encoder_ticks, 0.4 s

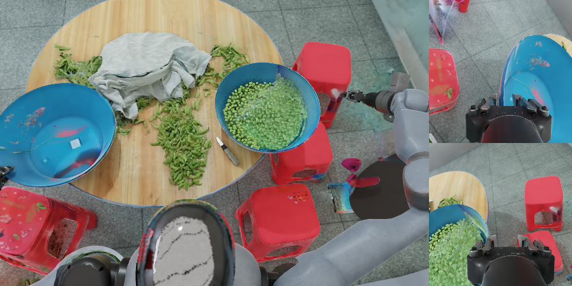R joints 54 38 -121 52 124 -32 -28, 693 -504 207, 60 27 -75, 5 -95 -30, 45. L joints 136 -28 -94 -92 -140 30 -24, 347 686 112, 63 9 -77, 72 -43 54, 33. Camera -28 -30 1206, 44 1 -90, 6 -100 2
2663,2476,675,2637,3455,1688,1727,45,3596,1732,981,1001,459,2391,1779,33

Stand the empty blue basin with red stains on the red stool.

2663,2476,675,2637,3455,1688,1727,46,3618,1736,976,1003,457,2385,1796,0
